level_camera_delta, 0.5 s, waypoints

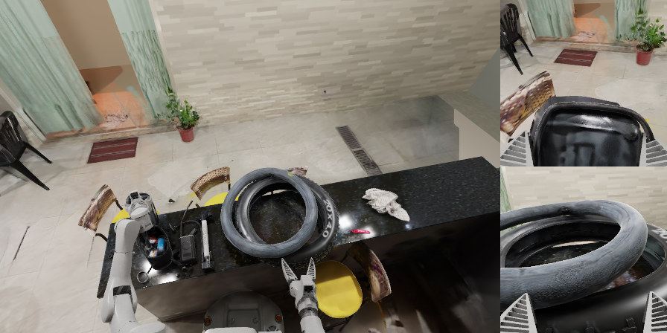R 200 1113 421, -1 35 94, 100 0 1, 119. L -605 1091 728, -46 60 66, 86 11 50, 111. Camera 1269, -1 75 67, 100 1 0

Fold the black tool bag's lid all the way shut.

L522464464537505521489
